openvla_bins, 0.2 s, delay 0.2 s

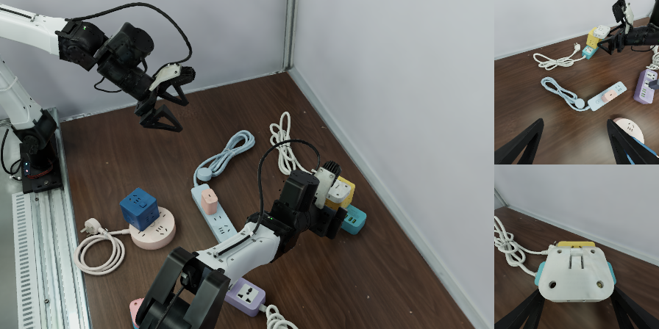R 173 84 1044, 56 -15 81, 77 47 -44, 85. L -149 -111 1050, 72 51 48, -5 72 -69, 87. Camera 896, 0 -69 -73

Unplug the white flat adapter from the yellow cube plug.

135 127 139 129 128 128 234 128 128 128 128 128 128 240
